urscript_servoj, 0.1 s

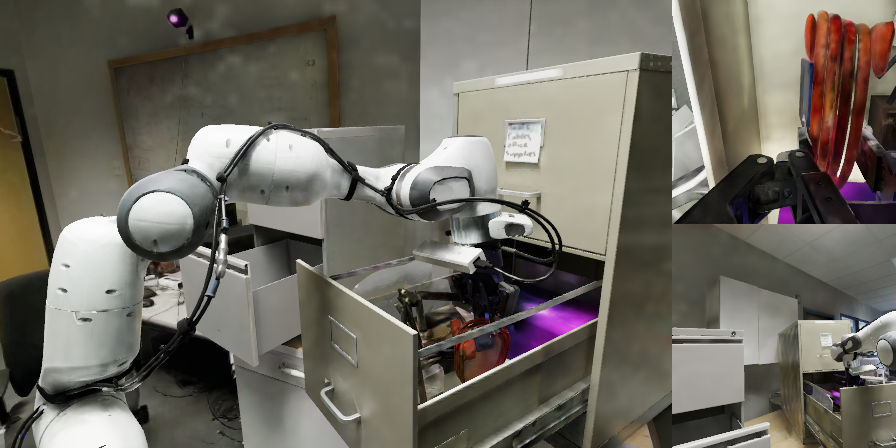R joints -14 13 -27 -91 0 110 -9, 505 -419 313, 4 -15 -99, 51 85 -11, 30. Camera -190 -546 674, 81 53 -23, 54 -84 -4
servoj([-0.2364, 0.2199, -0.4755, -1.5968, 0.0036, 1.9203, -0.1582])
rq_move(162)

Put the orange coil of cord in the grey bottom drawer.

servoj([-0.2326, 0.1101, -0.4718, -1.5284, 0.0077, 1.8000, -0.1891])
rq_move(255)
